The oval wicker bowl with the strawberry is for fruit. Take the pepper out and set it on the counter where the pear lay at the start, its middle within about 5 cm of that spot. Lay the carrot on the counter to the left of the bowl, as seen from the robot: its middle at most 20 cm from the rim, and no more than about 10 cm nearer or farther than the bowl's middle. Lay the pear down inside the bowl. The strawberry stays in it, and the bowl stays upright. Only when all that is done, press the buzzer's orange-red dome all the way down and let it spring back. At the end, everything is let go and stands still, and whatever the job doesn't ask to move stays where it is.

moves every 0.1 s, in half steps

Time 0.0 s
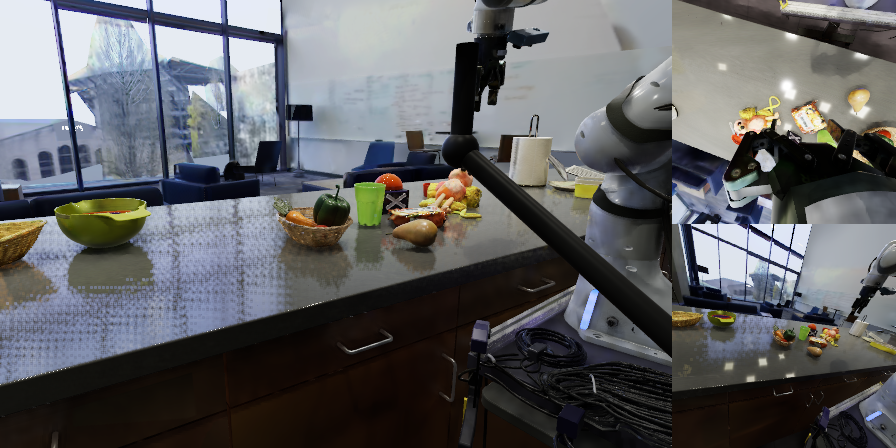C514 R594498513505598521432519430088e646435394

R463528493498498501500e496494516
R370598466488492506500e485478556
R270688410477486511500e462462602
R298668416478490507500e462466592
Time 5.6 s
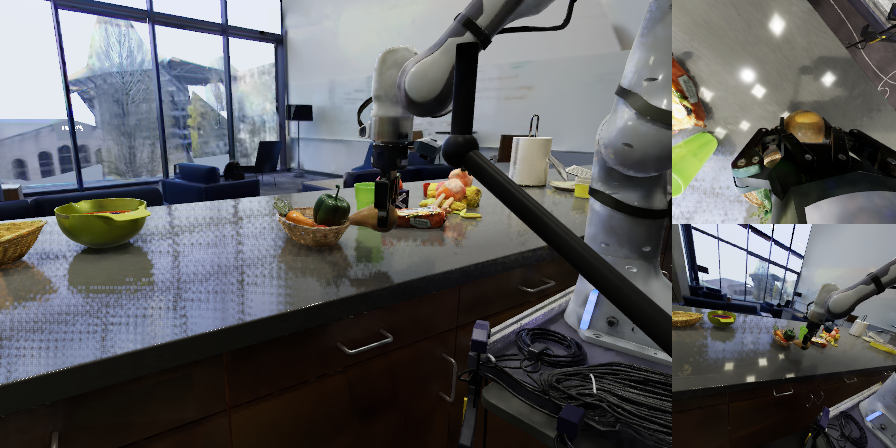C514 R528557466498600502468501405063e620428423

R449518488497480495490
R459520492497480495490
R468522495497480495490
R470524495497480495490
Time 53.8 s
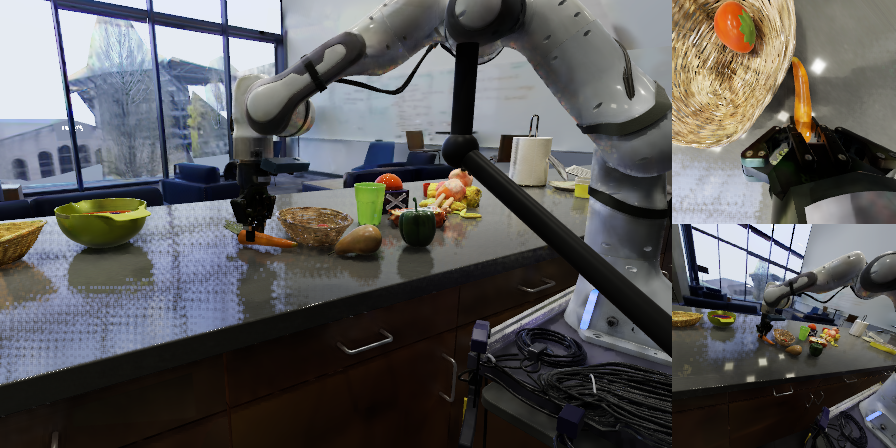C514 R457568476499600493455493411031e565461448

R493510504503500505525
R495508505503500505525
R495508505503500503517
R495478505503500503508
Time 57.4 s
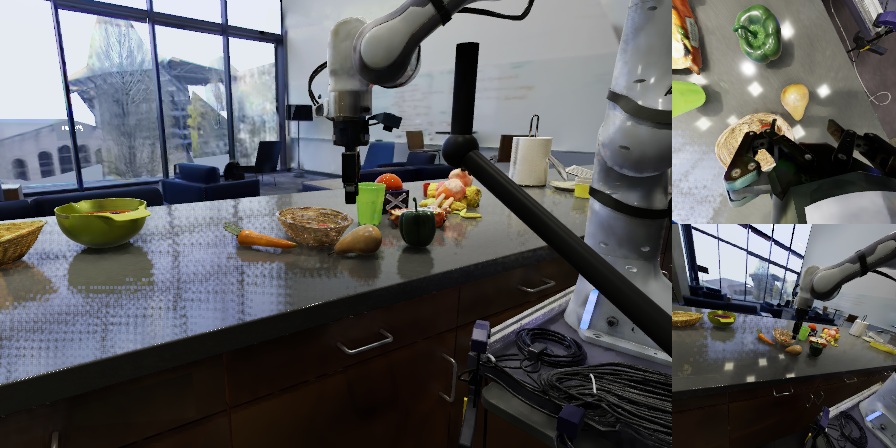C514 R511545463503600500489500401087e611429426

R511498498500502508500
R511498498501502506500
R509496498
R506498499
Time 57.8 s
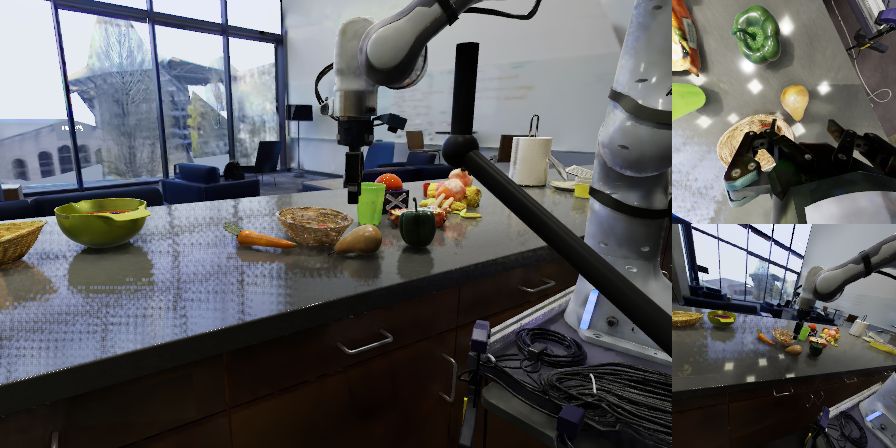C514 R513545463500600500488500401087e613428424

R502498499
hold
R496502501
R496502501
R496502501
R496502501
R496502501
R496502501
R496502501
R496502501
R496502501
R496502501
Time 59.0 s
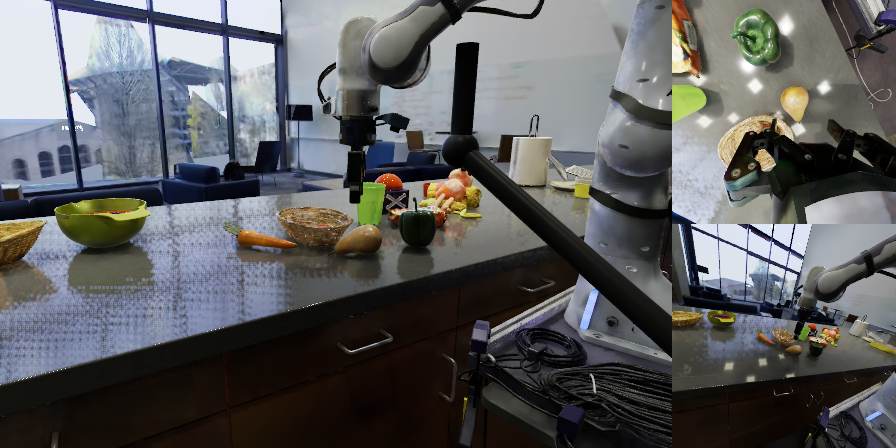C514 R513545463500600500488500401087e614428424

R494500501
R494500501
hold
hold
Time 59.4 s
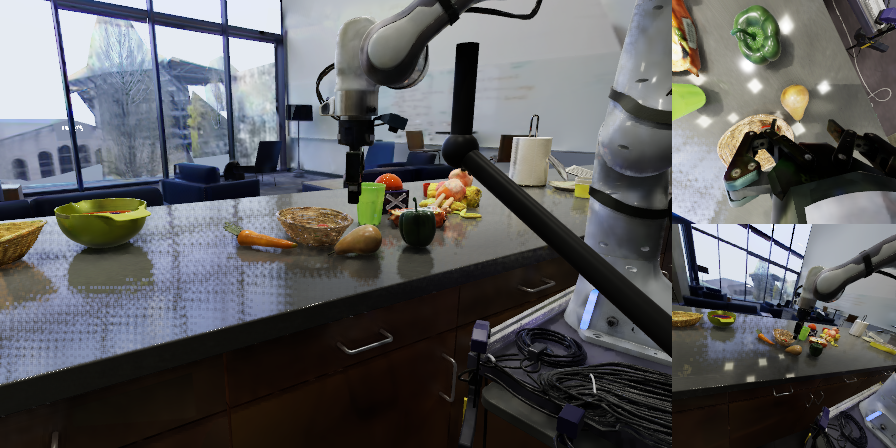C514 R512545463500600500488500401087e613428424

hold
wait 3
R516522500500506500500
R531544501500512500500
R541570501500516500500
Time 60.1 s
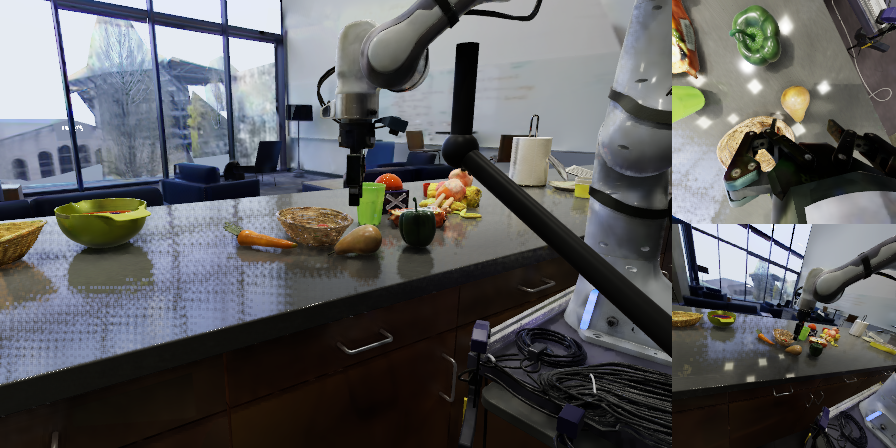C514 R514548463500600500486500401087e613428425

R547588503500520500500
R539570501500516500500
R527568500502512500500
R516566502501508502500
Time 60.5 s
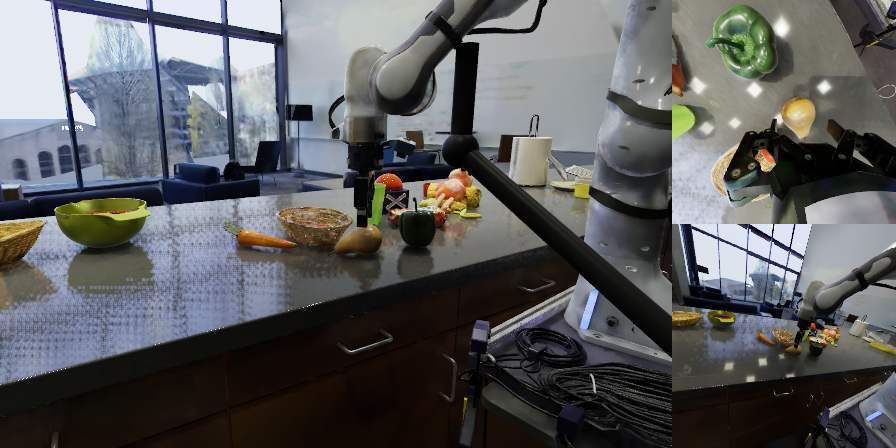C514 R518558463501600499481499402087e610429427

R510562502501506502500
R510560502
R509548504
R509538506
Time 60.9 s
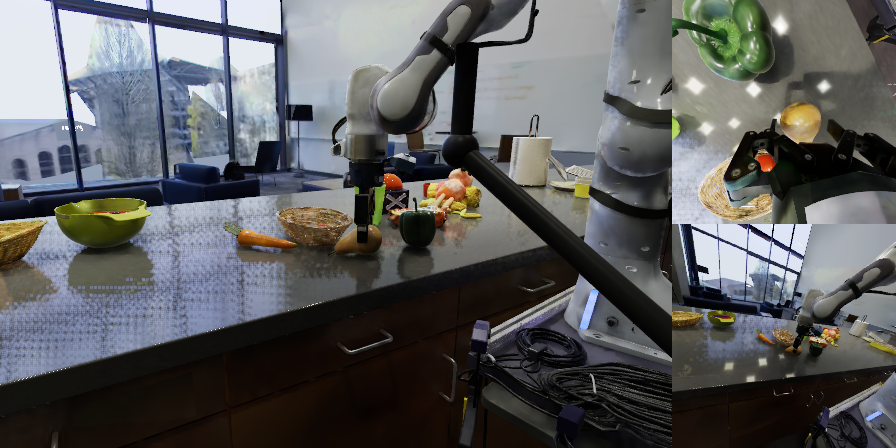C514 R518566463500600498480498402087e606430429

R509526506504504501460
R509518506504504501460
R509508506504504501460
R511500507504504499460
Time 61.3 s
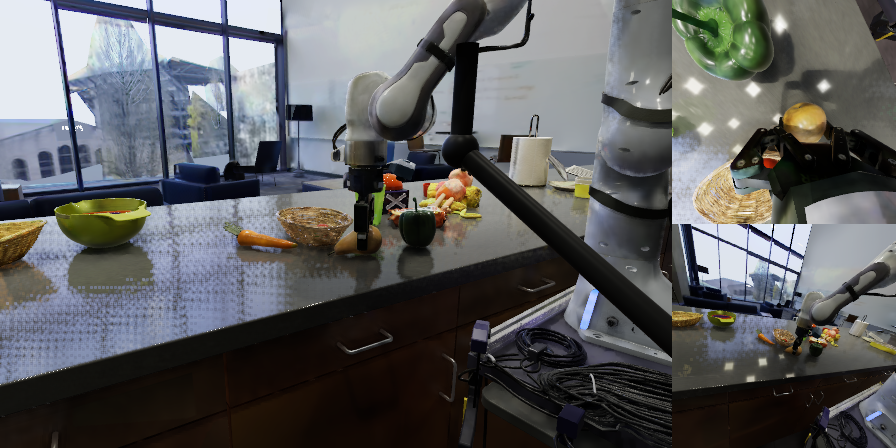C514 R518569463500600498480498402065e604431430

R511498505504504499460
R511500505504504499460
R511476505504500501460
R511452505504498501460
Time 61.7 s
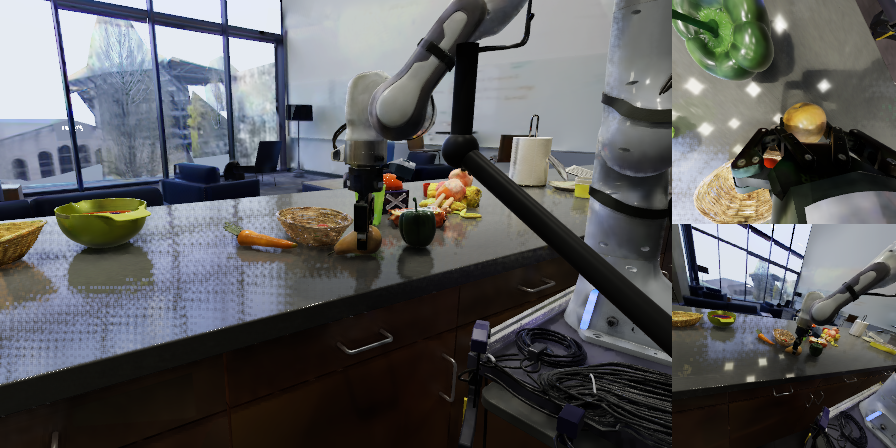C514 R518568463500600498480498402063e605431430

R508430508501482502490
R508416510499468504490
R503414515497458505490
R497420520494454507490
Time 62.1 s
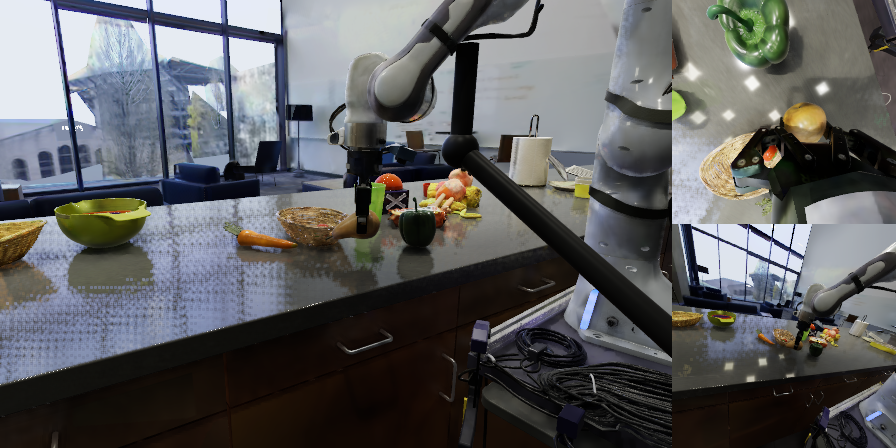C514 R516560464498600498492498400063e609429428

R489432528494452507490
R482442533494450507490
R472454543493450504490
R464462549493450504490
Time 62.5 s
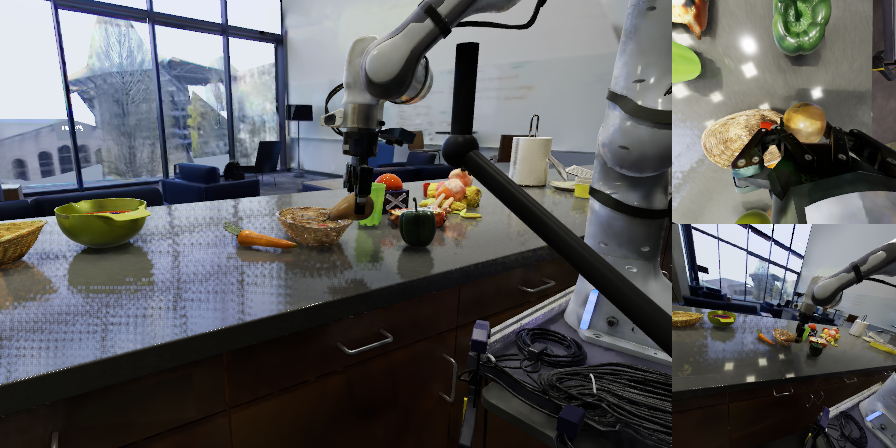C514 R513550470494600495521496402063e610429428

R451474561491450504490
R443486569491450504490
R455498553491464502490
R450504556491468502490
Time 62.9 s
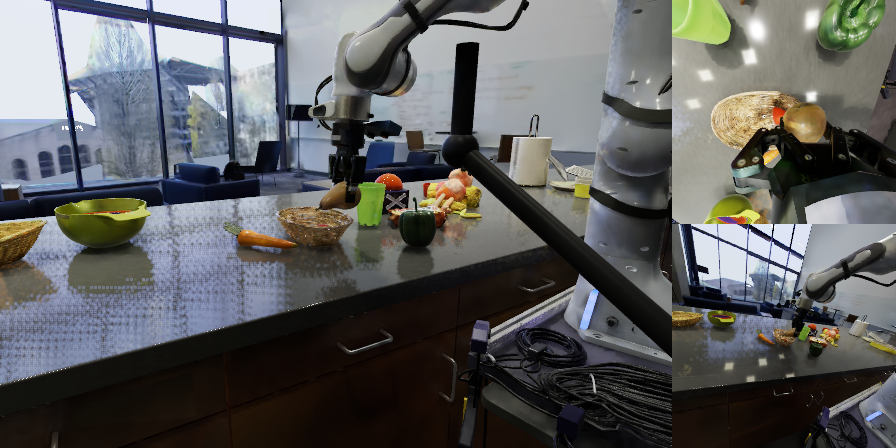C514 R506547479493599491542495410063e605431432

R446506557493468503490
R449502554493472503490
R445504559493470503490
R448504558491470502490
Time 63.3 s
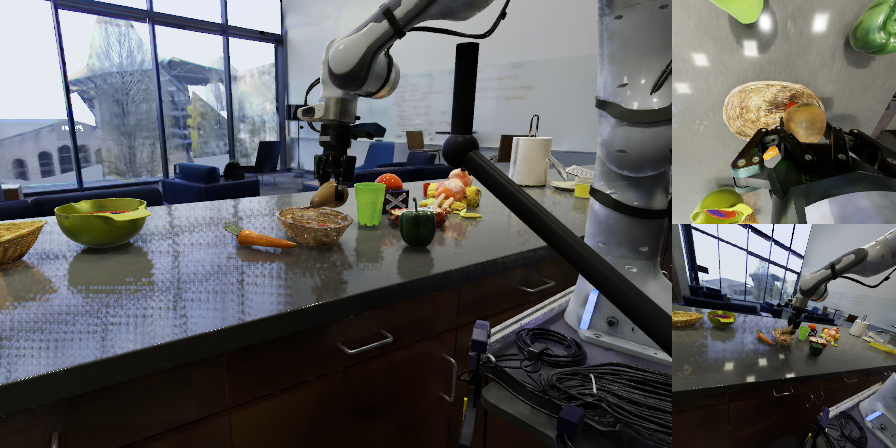C514 R499548486493599489556495417063e598434438

R450504556491470502490
R461504542493478503490
R465506535493478503490
R471506528493478503490
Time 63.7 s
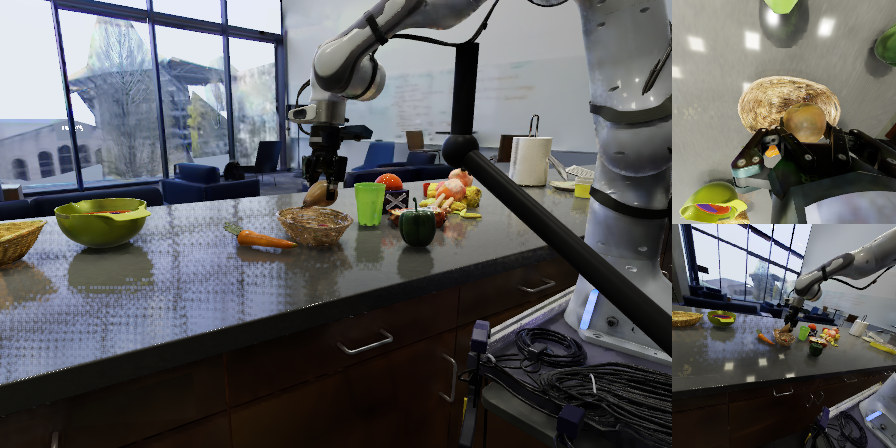C514 R493549493493599486566494425063e592438443

R474504523493478503490
R479502522493480503490
R481502518493484503490
R487500511494490501490
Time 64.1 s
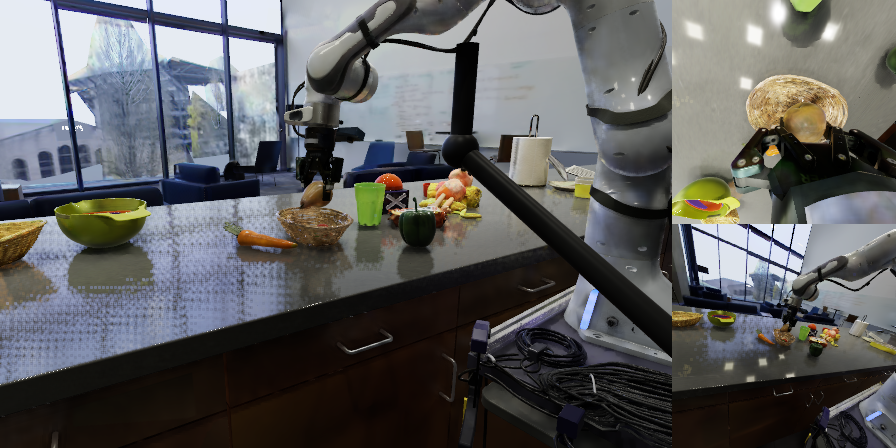C514 R490550496494599485573494432063e589441446

R488502507493484503490
R488506506493478503490
R488508507491474504490
R490508506491478502490
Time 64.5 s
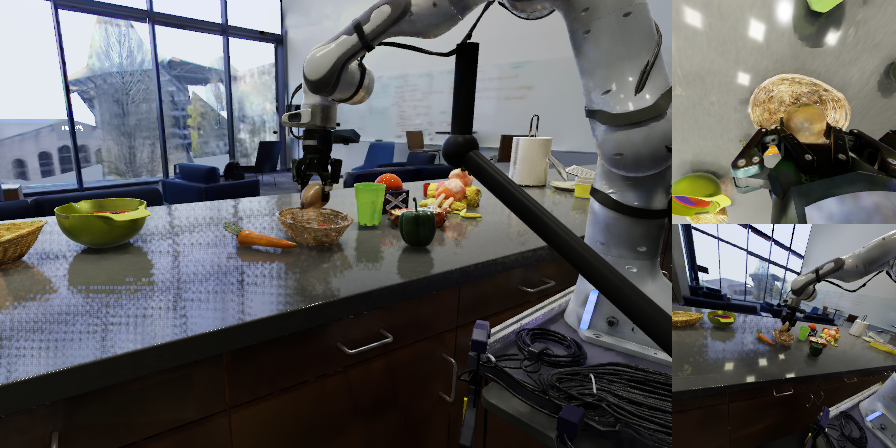C514 R489551498494598483579494439063e587442448

R493504504493486503490
R496500501493494503490
R497496497496498501490
R499494496
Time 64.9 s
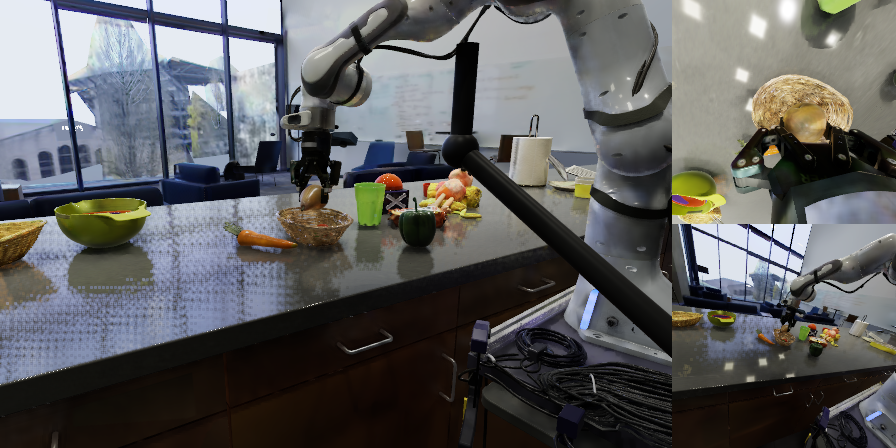C514 R489552498495598482583494444063e586444449

R499494496
R500496498
hold
hold
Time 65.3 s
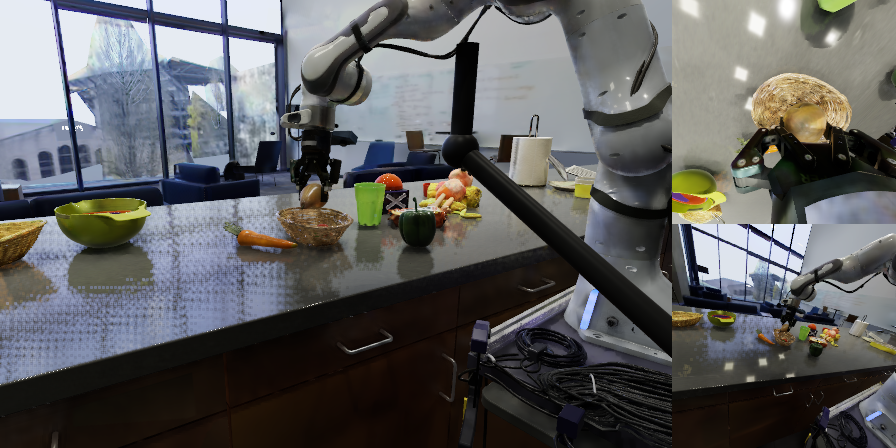C514 R489551498494598481583494444063e586444450

hold
hold
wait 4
R499518506500490500490
R499538512500480500490
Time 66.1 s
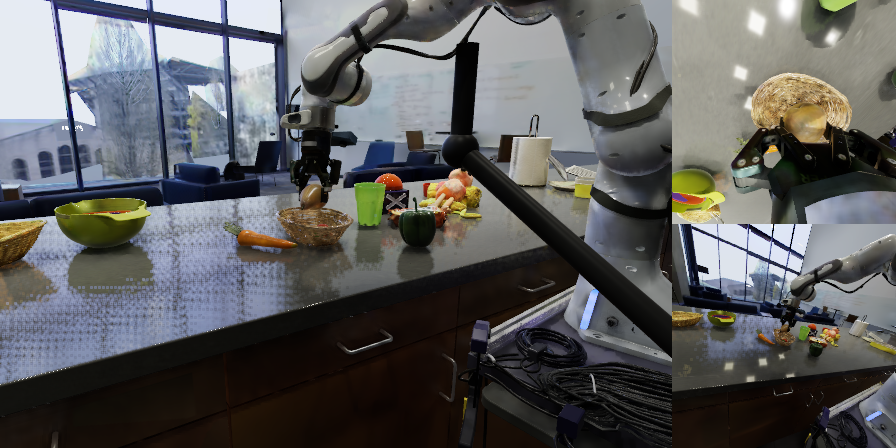C514 R489552498495598480584493446063e586444450

R499560512500482500490
R499576512500488500490
R497572512502494500490
R493562511
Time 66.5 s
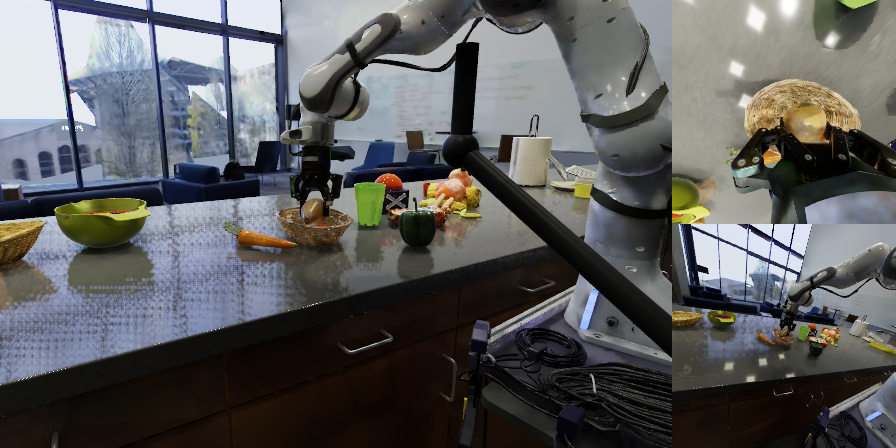C514 R489562499497597478587492451063e583447453

R492544508
R494530509
R494516509
R496510509
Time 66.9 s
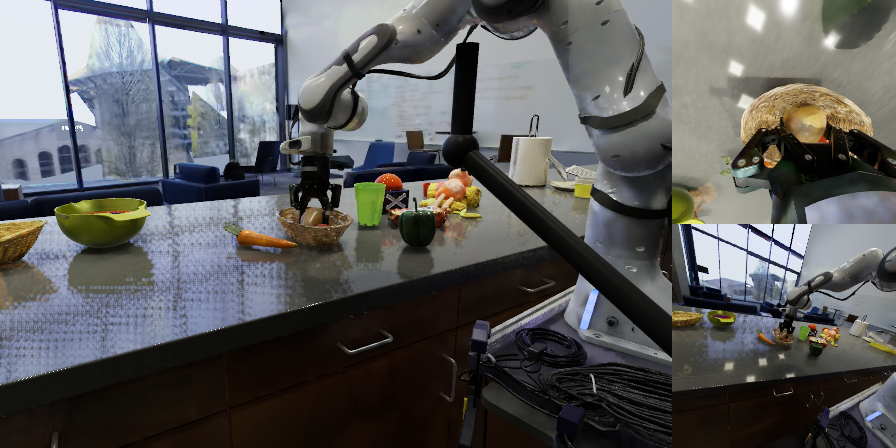C514 R489567499497597478587491451063e581450455

R496508507505500503514
R496510507503500503512
R496510507503500503512
R498508508503500503505
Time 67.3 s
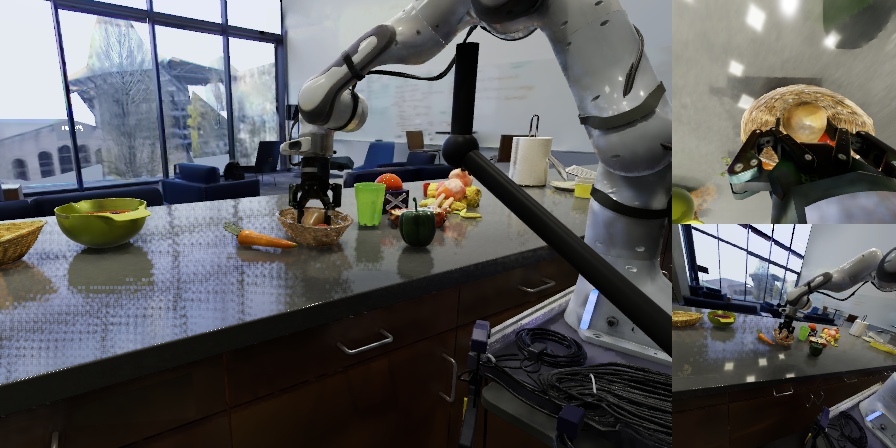C514 R489567499497597478587492451075e581450455

R496484507
R497460505
R497426505
R504398501
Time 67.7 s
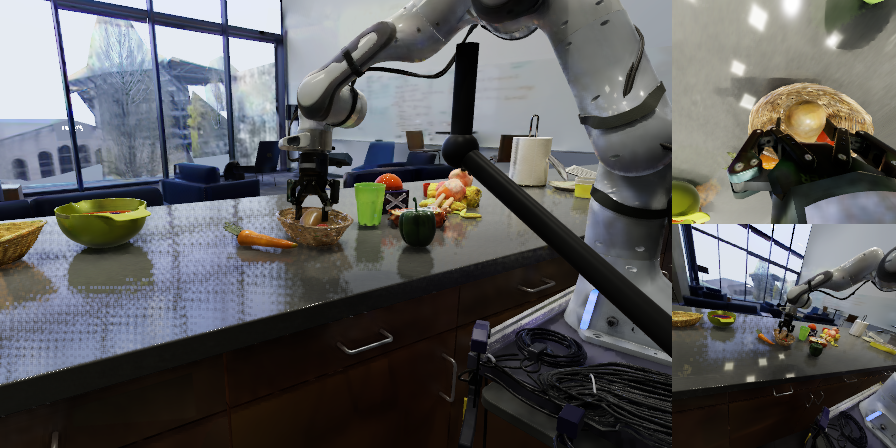C514 R487563500496597478587493452074e582449454

R509378498502500499460
R513370497502500499460
R513372497502502499460
R513376497505502497460
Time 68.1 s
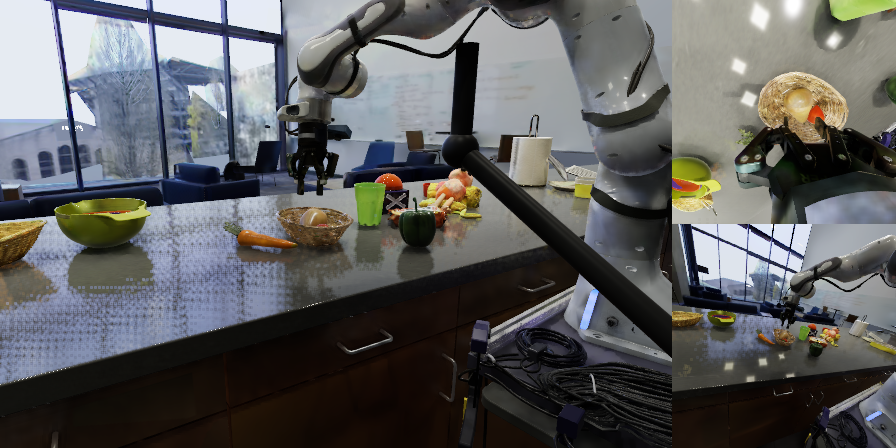C514 R487547500495597478588494453051e585445452

R513414497503504497460
R513452499503504497460
R513484499503504497468
R512500501503504497477
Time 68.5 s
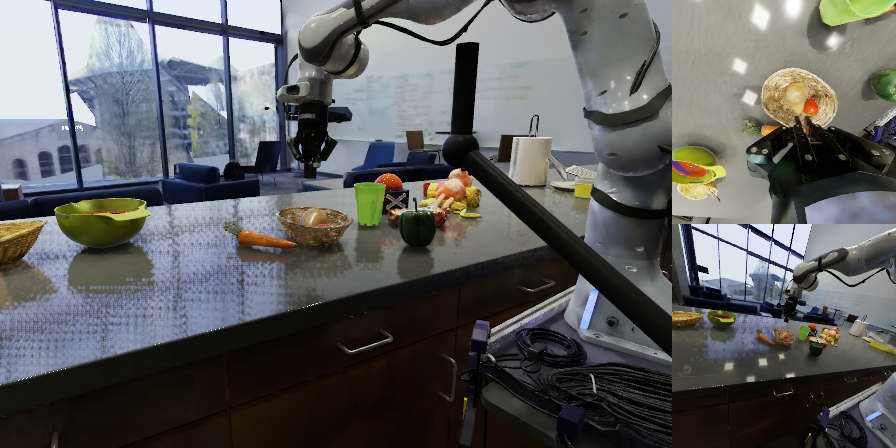C514 R487536500495597478588494453009e588443450

R512502501503504497486
R510502500503504497500
R510502500503504497500
R510502500
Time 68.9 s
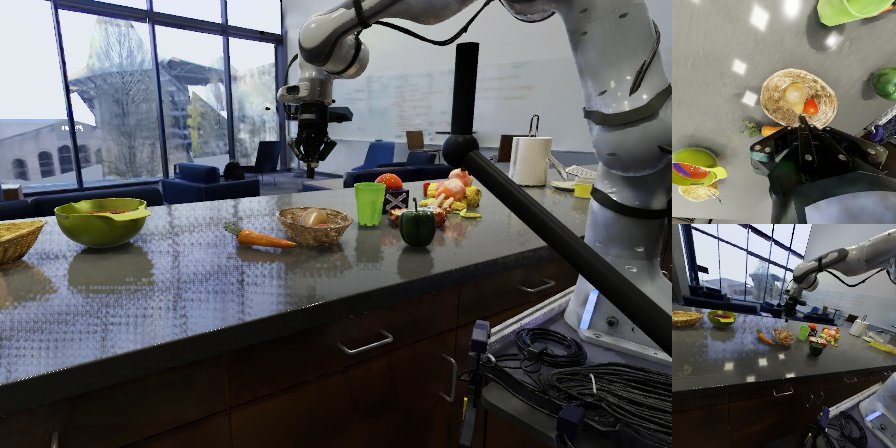C514 R487536500495597478587493452000e588443450

R509502498
R506500499
R504498499
R504496501
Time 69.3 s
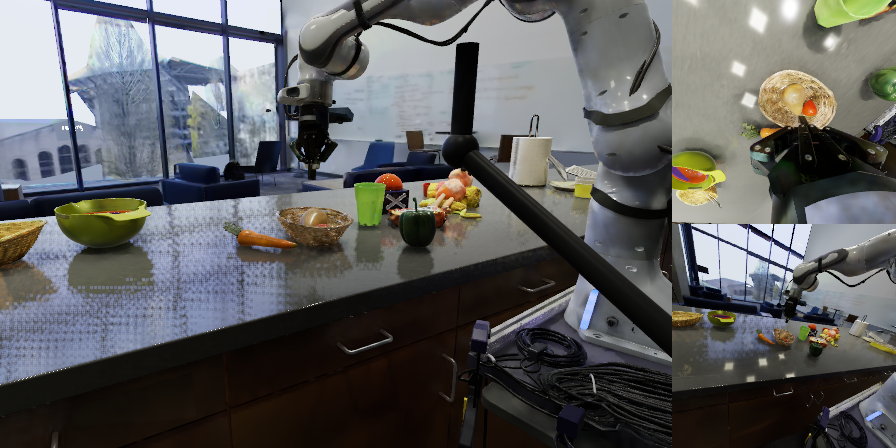C514 R488537500496598479587493451000e588443450

R502496500
hold
hold
hold
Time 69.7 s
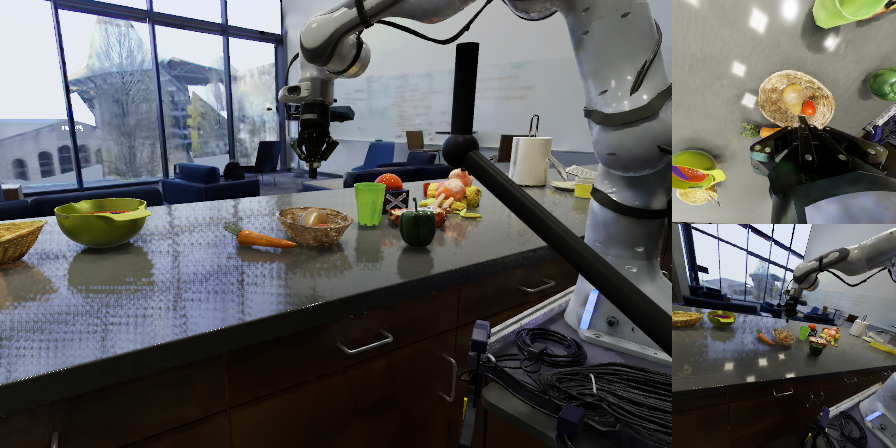C514 R489536500496598479587493451000e588442449

hold
R498502501
hold
hold
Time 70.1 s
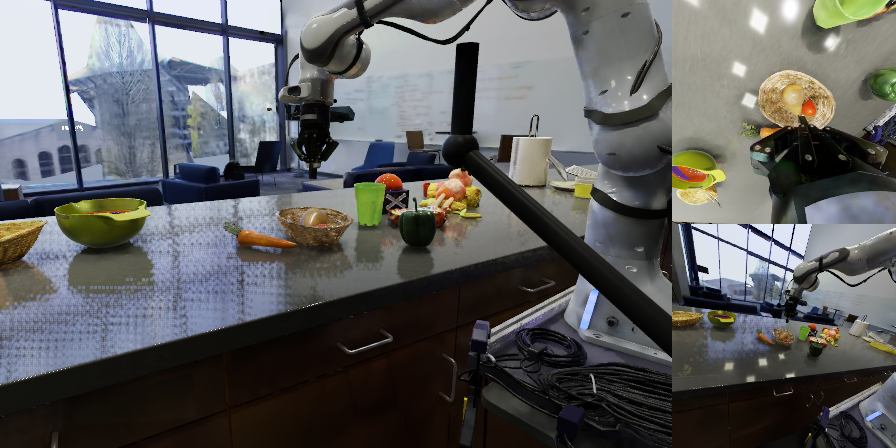C514 R489536500496598479587493451000e589442449

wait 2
R501500506500502500500e500502502
R507500524502512499500e501502506
R519502552503526495500e501504513
R534502584504544493500e503508523
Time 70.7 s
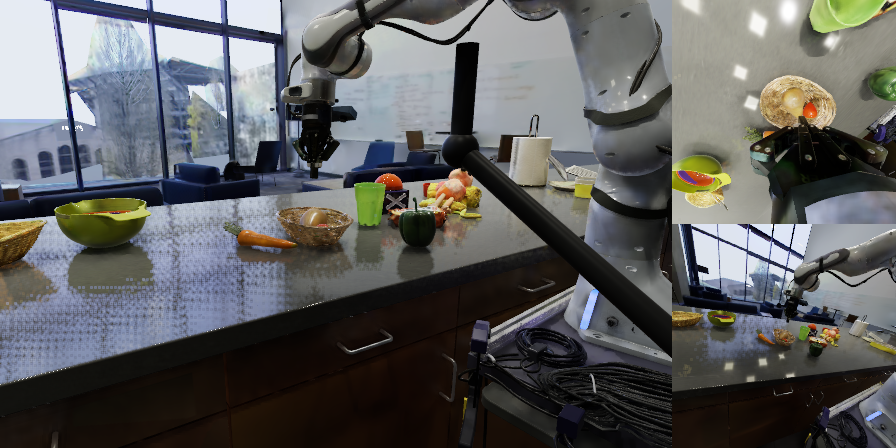C514 R489536502496598480585493447000e589442450

R548502614504558491500e505512532
R562502640505572489500e507516541
R572502658507584487500e506520546
R582504671507592487500e504526552
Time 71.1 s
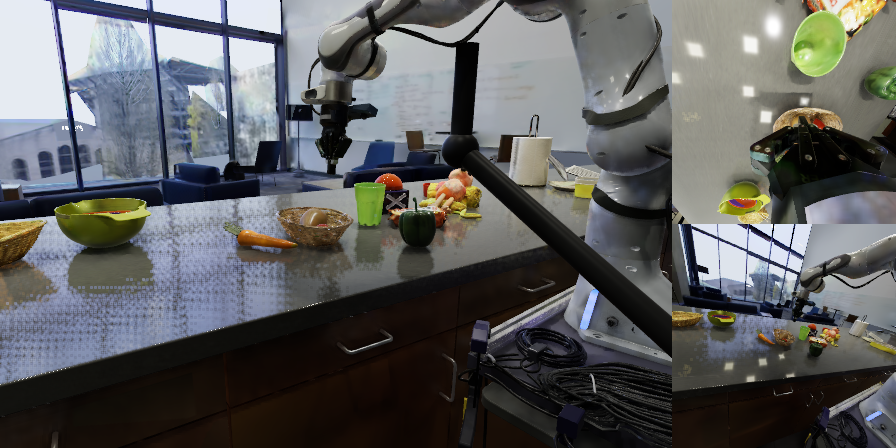C514 R500536519495599485562492422000e592442453

R591506677507598487500e505530559
R600510679507602487500e504534561
R609510677507604487500e506536563
R613510668507602487500e508536563
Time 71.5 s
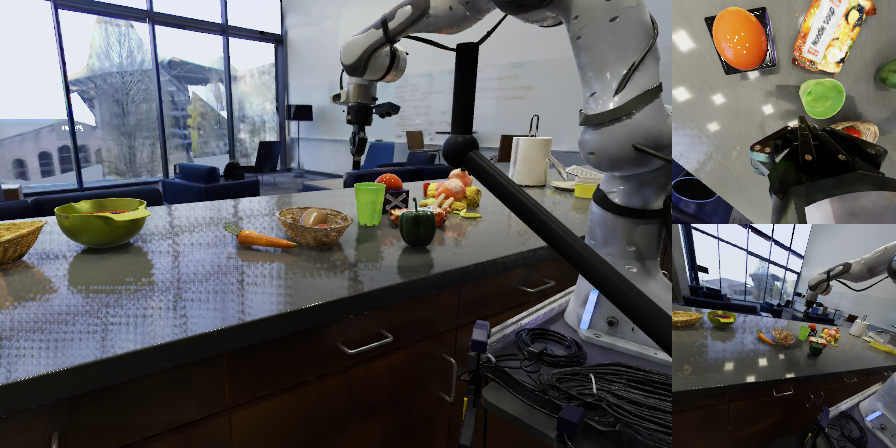C514 R520536548495600493509493401000e596444460

R614508656507598487500e509536560
R609508640507590489500e509536558
R599508623506580491500e509534551
R585508604504568493500e506532546
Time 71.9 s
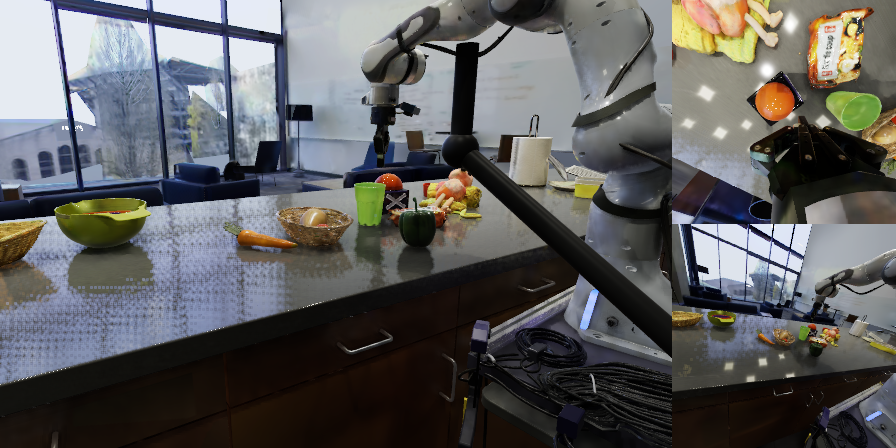C514 R537536565497600498469497405000e600446466

R565508583503554495500e501530539
R542508559503538495500e497526532
R516508539501522496500e493522523
R500506525501512496500
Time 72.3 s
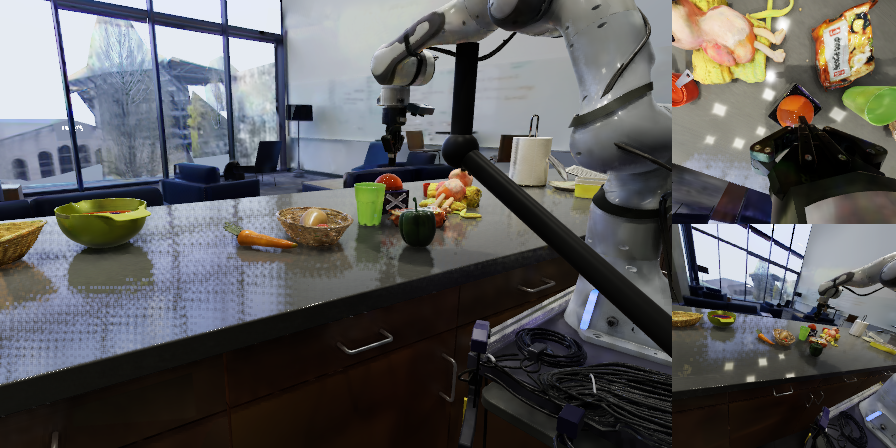C514 R547536574498600500447499415000e602448469

R492506517501506496500
R493508515
R493508515
R493508515
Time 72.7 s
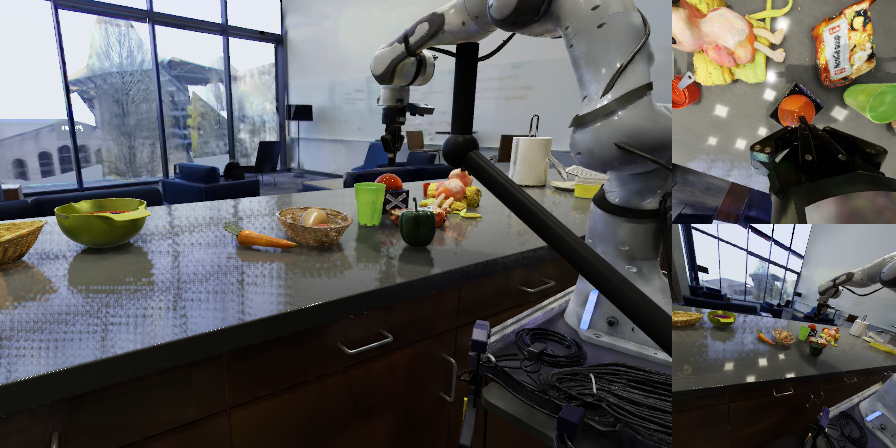C514 R547536575499600500446500416000e601448469

R493508513
R496506509
R499502504
hold
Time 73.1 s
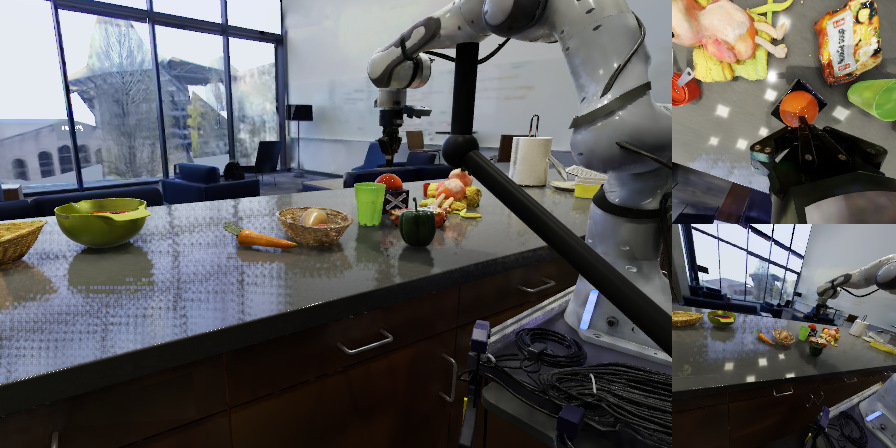C514 R545538577500600501446501416000e600450471

R505496495
R505496495
R503496495
R501498494
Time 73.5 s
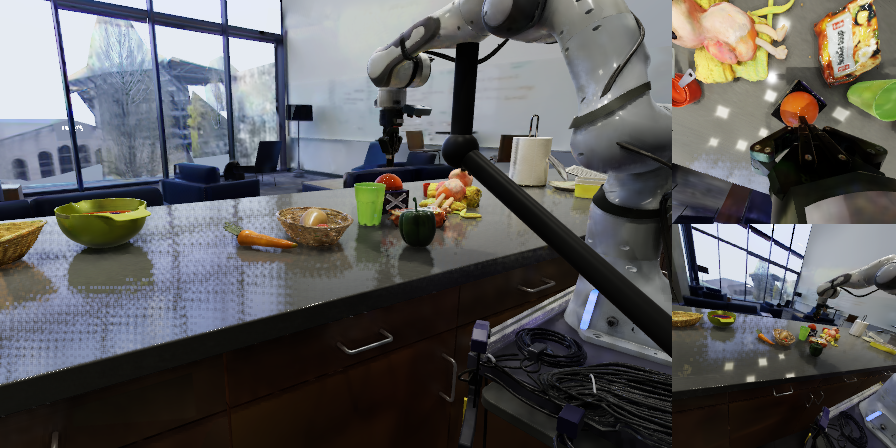C514 R546537577500600500445500416000e600450471

R501498494
R501498496
R501498496
R501498496
R501498496
R501498496
R501498496
R501498496
R501498496
R501500496
R501500496
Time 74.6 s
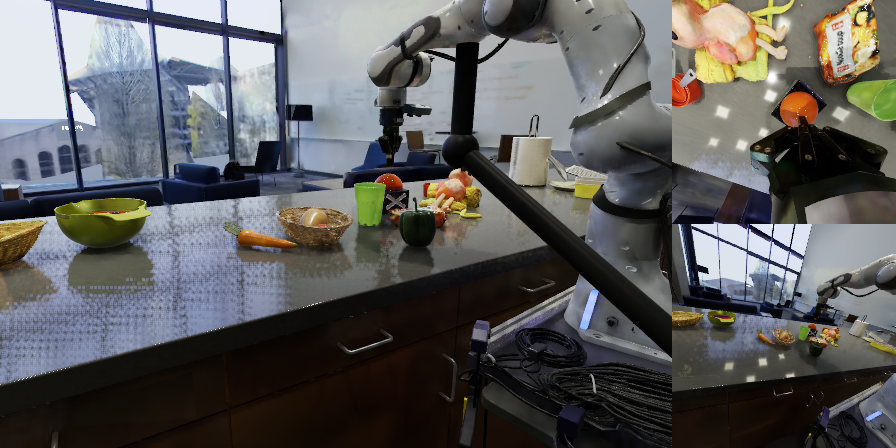C514 R546537577500600500445500416000e600450471

R501502496
R501502496
hold
R499506498
R499512498
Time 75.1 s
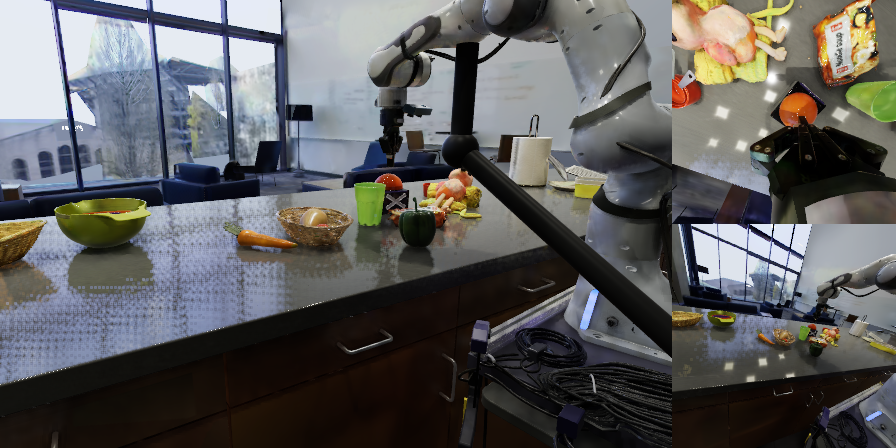C514 R546537576501600500445500416000e600450471

R497516497
R496518499
R494520501
R493516504
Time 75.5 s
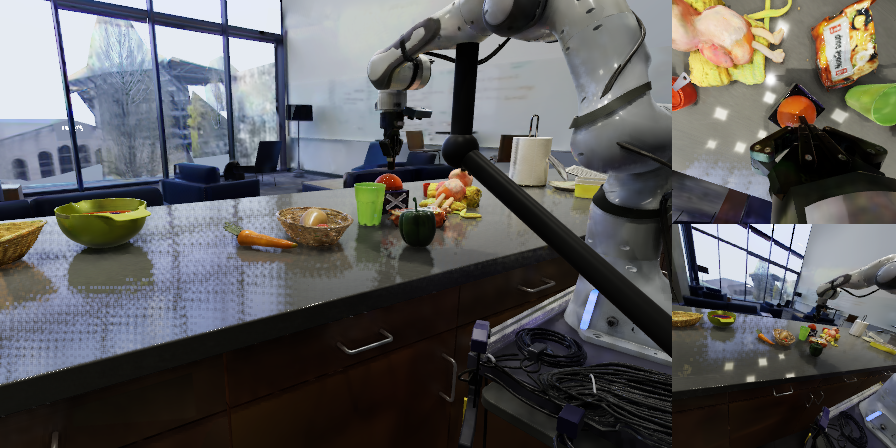C514 R546540574501600498446499416000e600450471

R492516506
R494518509
R493518511
R493520511
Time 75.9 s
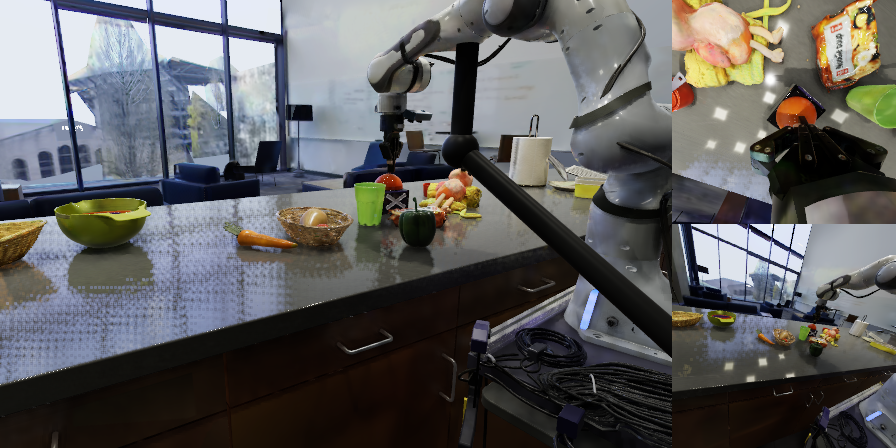C514 R546541574501600498446499416000e600450471

R493522511
R493522513
R493524513
R493526513
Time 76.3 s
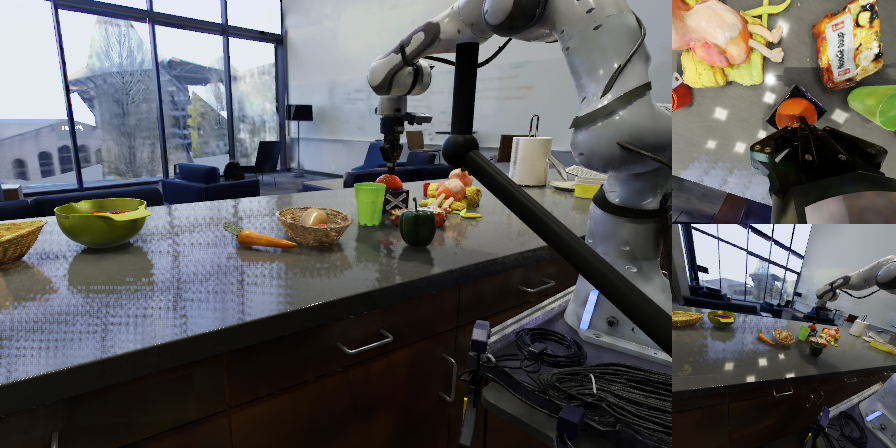C514 R547543574501600499446500416000e600450471

R493526513
R493530513
R500500500500500500500
hold
hold
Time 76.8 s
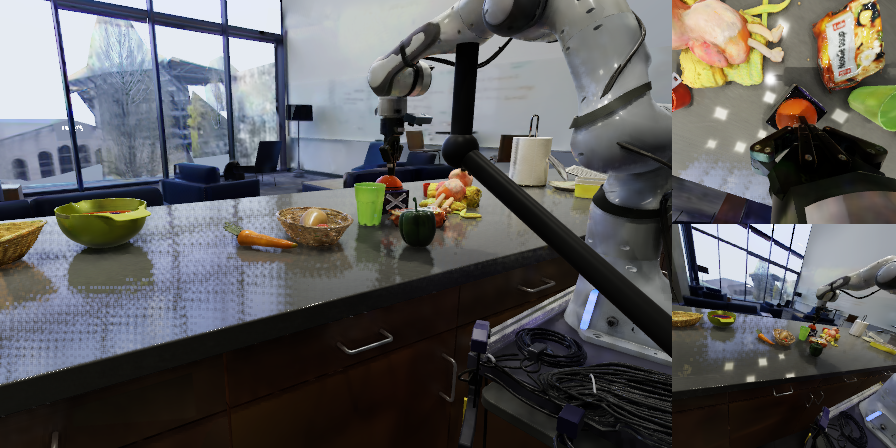C514 R547544574501600499446500416000e600450471

hold
R500482500
R500464500
R503430495500500500540
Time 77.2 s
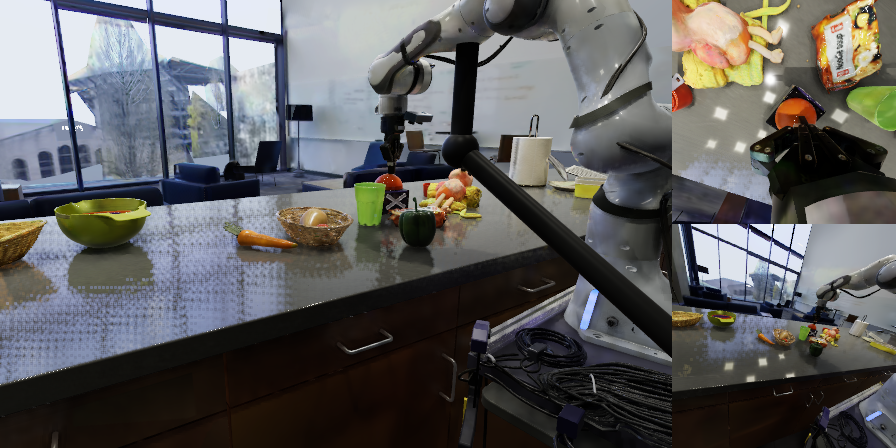C514 R547541573501600499446500416002e600449470

R504402491500500500540
R512382474500500500540
R518374457500500500540
R514408464502500500540
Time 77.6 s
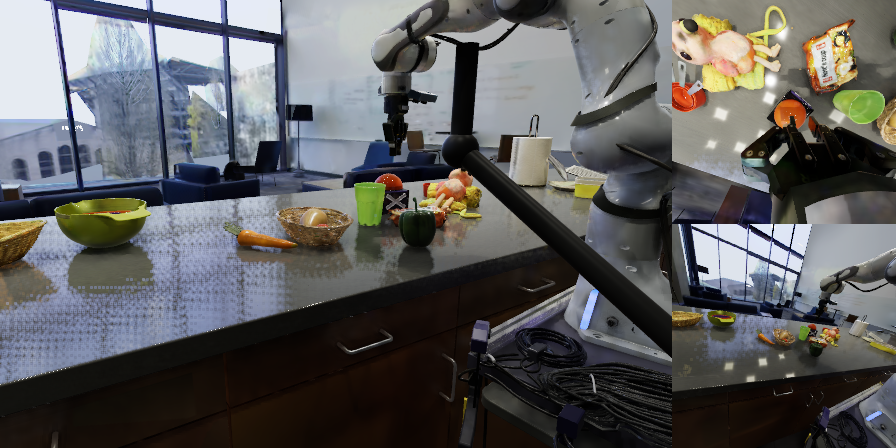C514 R549526569501600498446499416035e603444465

R509446478502500500540
R503484488500500500540
R500506498500500500539
R498510501500500500530
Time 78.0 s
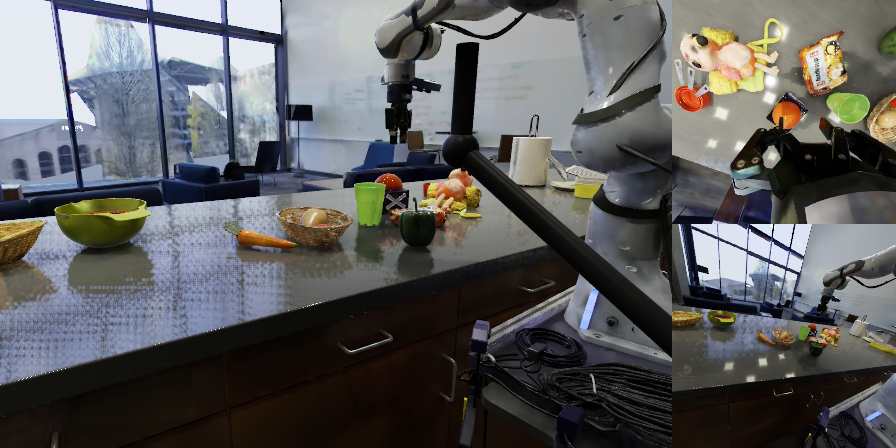C514 R550521566501600499446499416071e605441461

R497508505500500500521
R494502509502500500512
R494500509
R496500509
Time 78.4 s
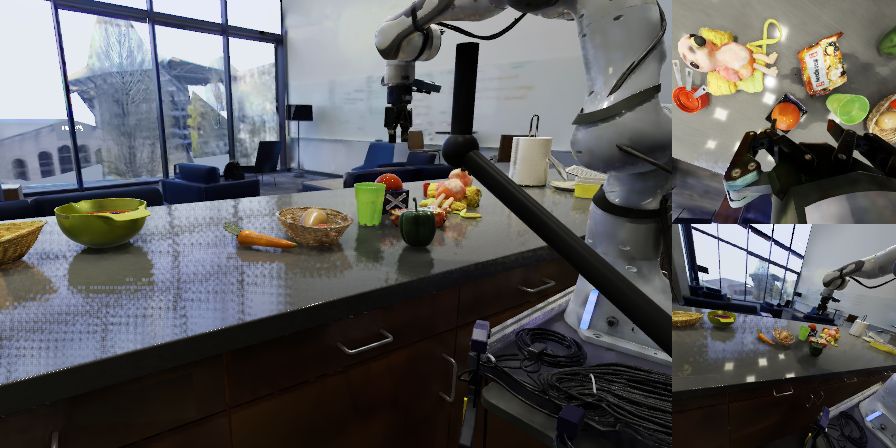C514 R550521566501600498446499416087e604441461

R496500509
R498500510
R498500508
R499502506
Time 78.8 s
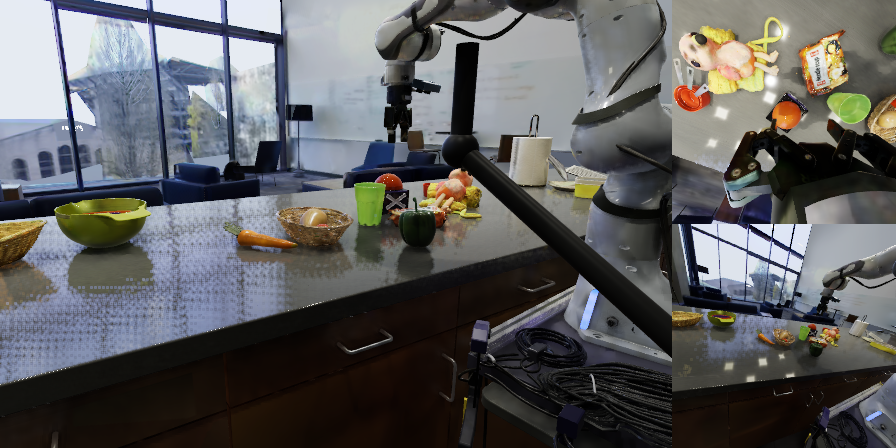C514 R550521566501600499446500416087e604441461

R499500506
R499500504
hold
hold
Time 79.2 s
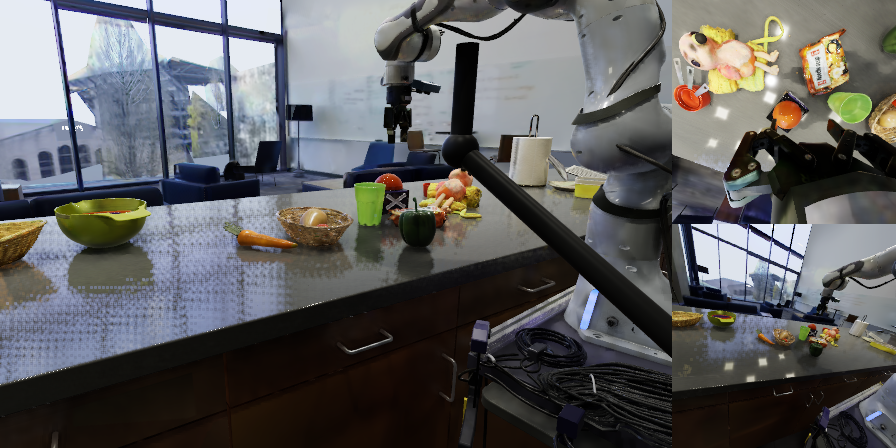C514 R550521567501600499446500416087e604441461

hold
hold
hold
hold
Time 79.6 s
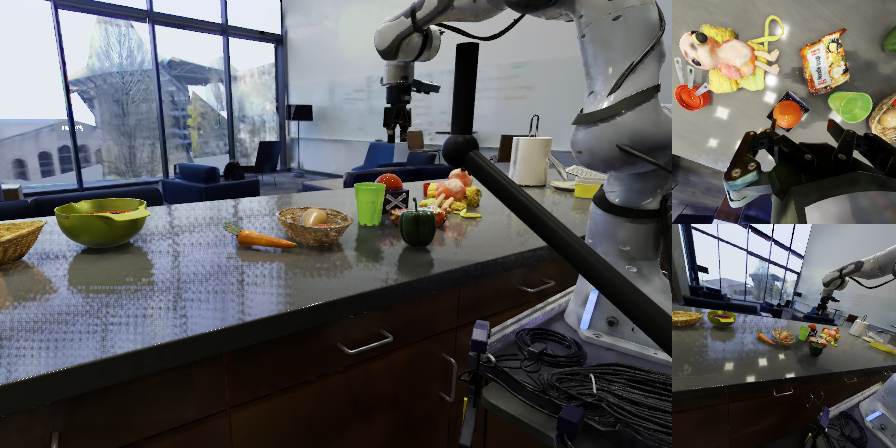C514 R550521567501600500446500416087e604442462

hold
hold
hold
hold
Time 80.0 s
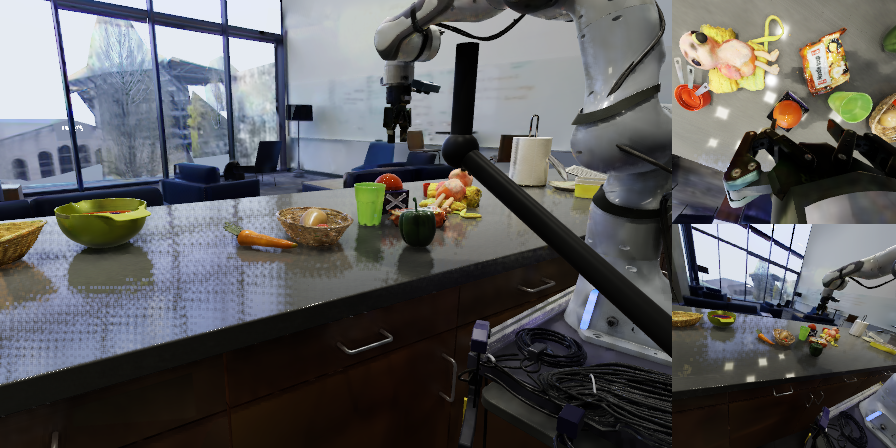C514 R550521567501600500446500416087e604442462

hold
hold
hold
hold
